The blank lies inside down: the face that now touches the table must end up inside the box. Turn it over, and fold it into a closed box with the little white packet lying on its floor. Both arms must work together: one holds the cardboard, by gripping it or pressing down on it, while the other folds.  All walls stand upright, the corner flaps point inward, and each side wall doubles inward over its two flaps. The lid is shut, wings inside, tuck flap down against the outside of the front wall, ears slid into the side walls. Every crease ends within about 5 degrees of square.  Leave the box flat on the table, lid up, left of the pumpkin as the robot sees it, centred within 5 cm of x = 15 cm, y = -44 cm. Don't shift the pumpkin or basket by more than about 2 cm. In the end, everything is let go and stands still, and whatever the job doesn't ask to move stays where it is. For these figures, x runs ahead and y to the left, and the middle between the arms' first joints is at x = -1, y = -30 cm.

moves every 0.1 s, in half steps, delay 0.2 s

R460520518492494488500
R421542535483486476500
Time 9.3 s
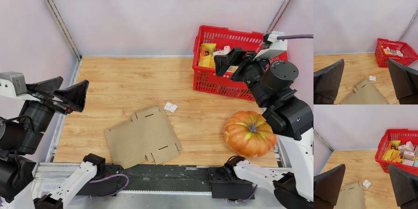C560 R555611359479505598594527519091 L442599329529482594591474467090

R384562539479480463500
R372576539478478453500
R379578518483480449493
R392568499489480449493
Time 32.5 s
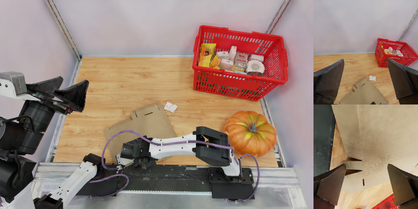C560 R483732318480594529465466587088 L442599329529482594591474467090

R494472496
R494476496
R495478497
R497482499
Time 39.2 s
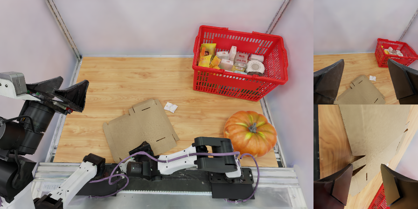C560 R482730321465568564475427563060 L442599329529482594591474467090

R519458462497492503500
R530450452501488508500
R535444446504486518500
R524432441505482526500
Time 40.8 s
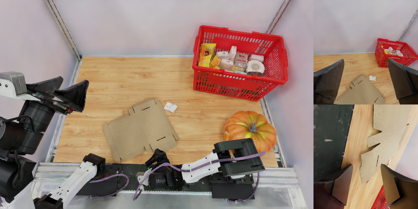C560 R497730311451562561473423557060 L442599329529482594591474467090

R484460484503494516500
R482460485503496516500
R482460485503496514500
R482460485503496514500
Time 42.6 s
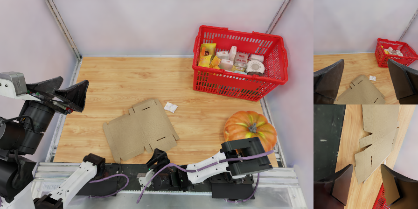C560 R496726312445558560476420556060 L442599329529482594591474467090

R484522497491494497500
R486526496493496498500
R487526498493496498500
R489526499494498500500
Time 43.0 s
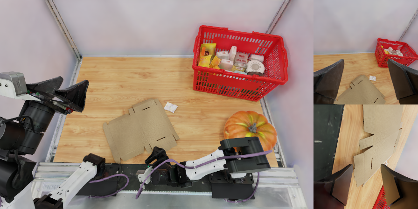C560 R495728313445561558473422557060 L442599329529482594591474467090

R489526499494498500500
R492522501494498500500
R496520501493498498500
R498516501493498498500
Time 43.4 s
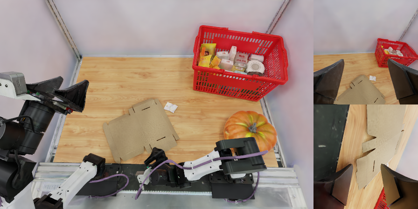C560 R494730312445560557473422557060 L442599329529482594591474467090

R499516503495498497500
R501516502495498497500
R501516502495498497500
R503516501494500496500
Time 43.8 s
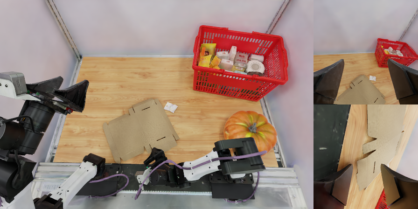C560 R493730312444560557474422557060 L442599329529482594591474467090

R504512501
R504512499
R506510498
R506510498
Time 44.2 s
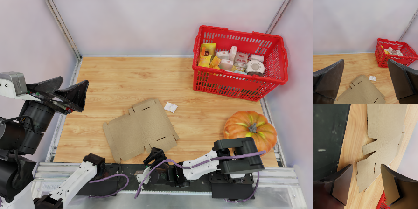C560 R493730313444561556474422558060 L442599329529482594591474467090

R506510498
R506510500
R506508498
R506508498
R506508498
R506508498
R506508498
R506508498
R499500498495504491500
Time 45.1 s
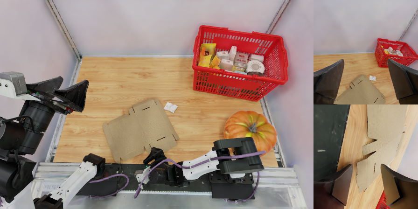C560 R493730313444561556473423557060 L442599329529482594591474467090

R492492496491508486500
R481492500487512479500
R472494503486516477500
R465494508486516477500
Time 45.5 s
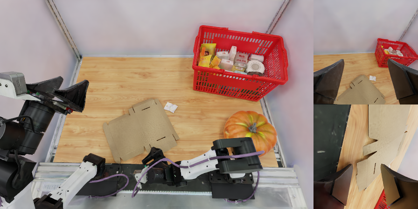C560 R492731313450567556470427561060 L442599329529482594591474467090

R465494510487518479500
R480496511491512486500
R491500511496508493500
R499502511
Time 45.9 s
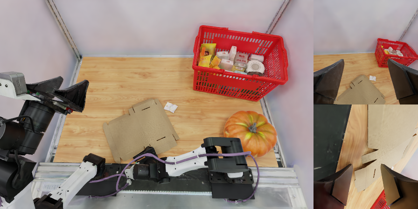C560 R485732315463576553467436569060 L442599329529482594591474467090

R498506511
R498506511
R497506509
R494504515
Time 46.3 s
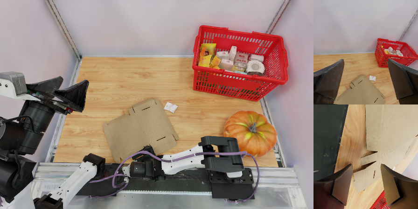C560 R485732315464577553467437570060 L442599329529482594591474467090

R492504520
R492504520
R492504522
R490504520
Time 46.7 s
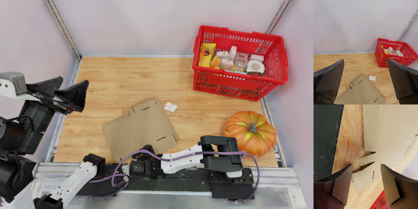C560 R485732317465577553468437571060 L442599329529482594591474467090

R488504521
R487504523
R489502518504496501505
R491504511504496501505
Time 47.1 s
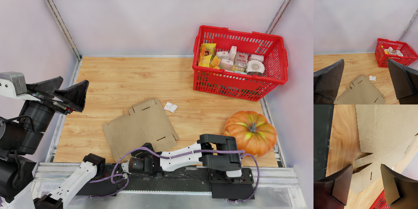C560 R484732319466577553468437571060 L442599329529482594591474467090

R492504507
R494506506
R494506506
R494506506
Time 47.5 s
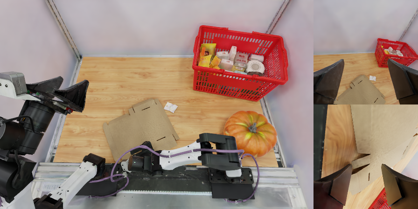C560 R484731320465577554467437570063 L442599329529482594591474467090

R494506506
R494506506
R493506504
R493506504
R494506506
R494506506
R494506506
R494506506
R494506506
R492506507
R491506510
R487506513
R488506515
R489506512
R492506509
R492506507
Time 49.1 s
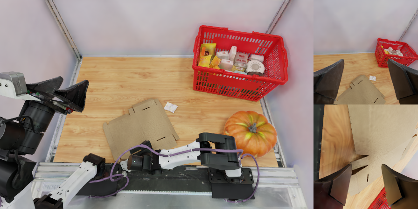C560 R483731321465577554467437570063 L442599329529482594591474467090

R494506506
R494506506
R494506506
R494506506
R494506506
R494506506
R494506506
R494506506
R494506506
R494506506
R494506506
R494506506
R494506506 L524526553484506520500
R494506506 L548552604466510543500
R494506506 L564584647450518559500
R494506506 L568614669441522569500
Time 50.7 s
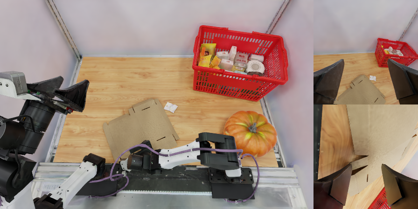C560 R483731321465577554467437570063 L444599332531486594591477466090

R494506506 L562640652436532568493
R494506506 L555638612442542560493
R494506506 L543626576450546551492
R494506506 L531624561451548544500
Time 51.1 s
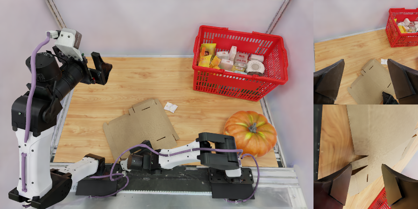C560 R483731321465577554467437570063 L455620364537532587593495462084

R494506506 L525624549453550535495
R494506506 L522634545448552528500
R494506506 L517648537446554520495
R494506506 L515650525448554513500
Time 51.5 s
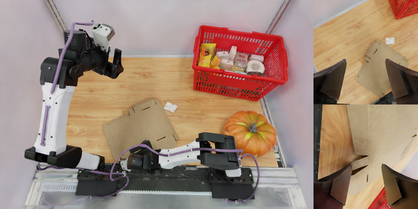C560 R483731321465577554467437570063 L459641377543561566584499446079

R494506506 L513648513448554503494
R494506506 L513646502450552496500
R494506506 L512652492449550486495
R494506506 L510660486445548481500
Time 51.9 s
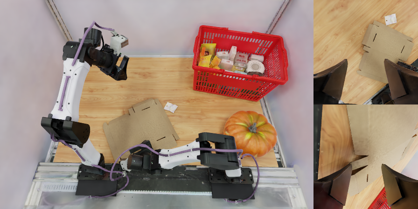C560 R483731321465577554467437570063 L459665384549579537571488431073

R494506506 L509658478446544472495
R494506506 L511654475449538467500
R494506506 L513648464451532460494
R494506506 L515640463453528455500
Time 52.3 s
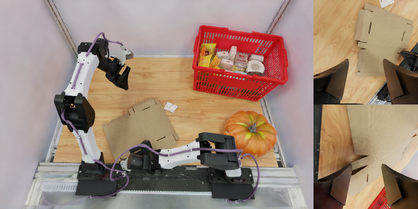C560 R483731321465577554467437570063 L458693386558581505557464426069

R494506506 L514634459455520448495
R494506506 L514630459456514445500
R494506506 L514578461468508454500
R494506506 L518524471480504467500
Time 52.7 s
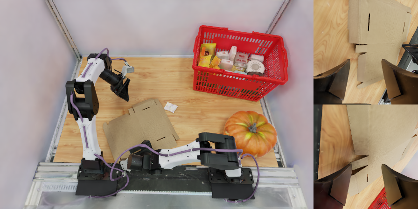C560 R483731321465577554467437570063 L458719383570569481541439432064

R494506506 L520478478492502475500
R494506506 L521458480494500481500
R494506506 L516460480492498484500
R494506506 L514462480491498486500
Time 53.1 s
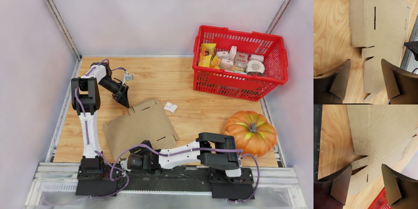C560 R483731321465577554467437570063 L458727382575562476534433434064

R494506506 L513464481492498488500
R494506506 L509470484493498492500
R494506506 L506476487494498496500
R494506506 L502484493
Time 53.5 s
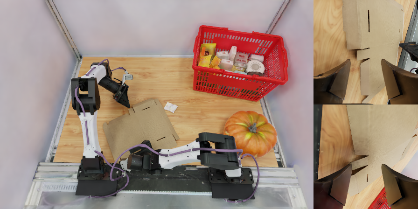C560 R483731321465577554467437570063 L460724380578557475531429436064

R494506506 L501492496
R494506506
R494506506 L497506499
R494506506 L497506499
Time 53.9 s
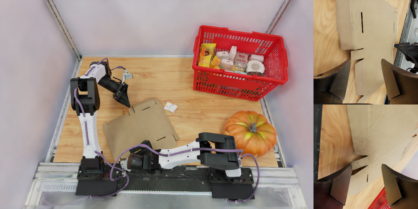C560 R483731321465577554467437570063 L460721379579555475530428437064

R494506506 L498506501
R494506506 L498506501
R494506506 L499504503
R494506506 L499504503
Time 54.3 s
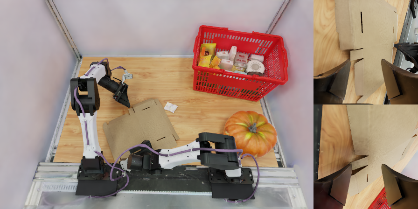C560 R483731321465577554467437570063 L460722379579555474530428437064

R494506506 L499504503
R494506506 L497504503
R494506506 L497504503
R494506506 L499522504
R494506506 L500540506501498502500
R494506506 L501554504
R494506506 L500562500
R494506506 L501552502
R494506506 L499540503
R494506506 L501532502
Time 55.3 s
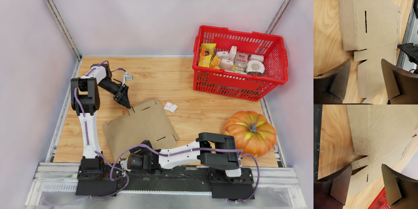C560 R483731321465577554467437570063 L460726379579556476531429436064

R494506506 L499528498
R494506506 L504526486
R494506506 L509526476494500500500
R494506506 L514522466494500500500
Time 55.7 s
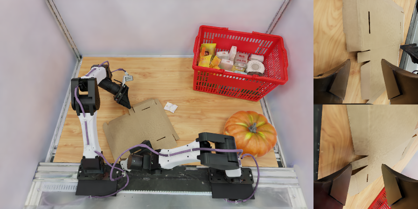C560 R483731321465577554467437570063 L460727380579556477531430435064

R494506506 L514510472
R494506506 L512504485
R494506506 L509504495508502504500
R494506506 L509504501508502504500
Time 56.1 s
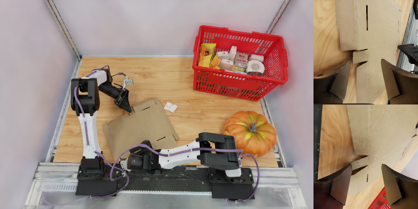C560 R483731321465577554467437570063 L461729374581554475531426440063

R494506506 L508498499507504502490
R494506506 L509490497505504503490
R494506506 L509486497505504503478
R494506506 L509484495505504503485
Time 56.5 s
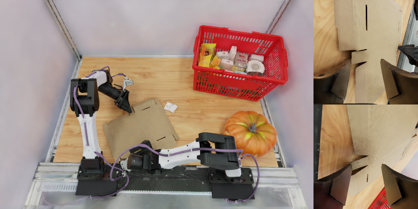C560 R483731321465577554467437570063 L461729374580555476532427440054

R494506506 L507482496505504503473
R494506506 L508484497505504503482
R494506506 L504492501505504503474
R494506506 L501498504503504503486
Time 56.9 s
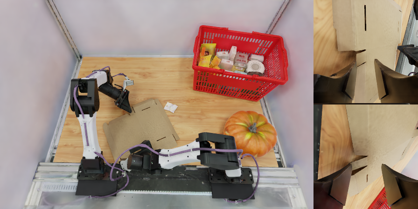C560 R483731321465577554467437570063 L462729374580555476532427439024

R494506506 L501498504503504503491
R494506506 L501498504
R494506506 L501498504503504503491
R494506506 L501498504503504503491
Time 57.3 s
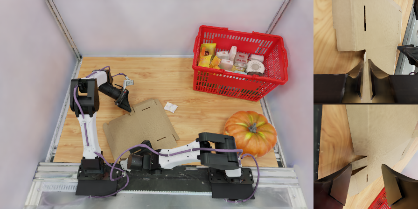C560 R483731321465577554467437570063 L462729374580555476532427439009

R494506506 L503496503
R494506506 L503496503
R494506506 L503498501
R494506506 L500498500
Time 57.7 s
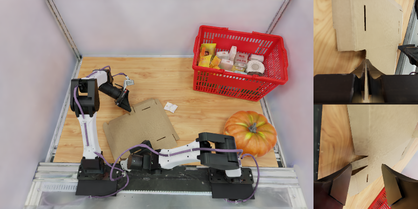C560 R483731321465577554467437570063 L462729374579556476532428438002

R494506506
R494506506
R494506506
R494506506
R494506506
R494506506
R494506506
R494506506
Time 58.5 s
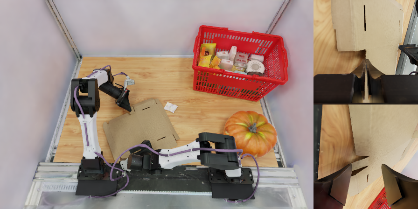C560 R483731321465577554467437570063 L462728374579556476532428438001

R494506506
R494506506
R494506506
R494506506
R494506506
R503490491510498505500
R513474475518498509500
R521466457530498513491
R529462448537500517491
R522458452536500519493
R507454472534502526500 L503492501499498503500
R499452490531504530500 L503486503496498508500
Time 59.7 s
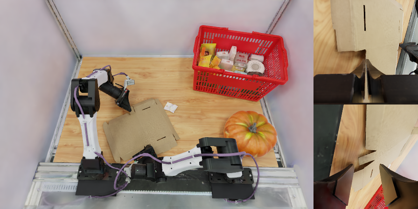C560 R488732314464570561465429561054 L462728374579556476532428438001

R494452496532504531500 L506480504494498513500
R494452496534504531500 L508472504492500515500
R492454496528504526500 L508478499492498513500
R489454498523504524500 L507478496490498514500
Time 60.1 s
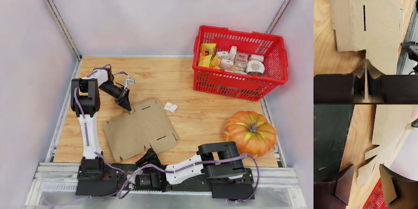C560 R489731313460562568469421553054 L462727376577559475534429438001

R485456501518504521500 L504478494490498514500
R486458503515504520500 L503476497492498513500
R490462501514502516500 L506476498492498513500
R490462501514502516500 L507476496490496514500
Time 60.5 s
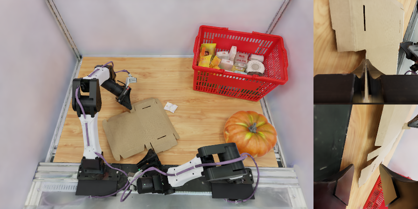C560 R489730312458558570472418551054 L463725376574562473537430439001

R492464501513502514500 L507476496492496513500
R492466503510502511500 L505482496493498511500
R495470504509502508500 L503486497494498508500
R497478505506502504500 L501488497496498506500
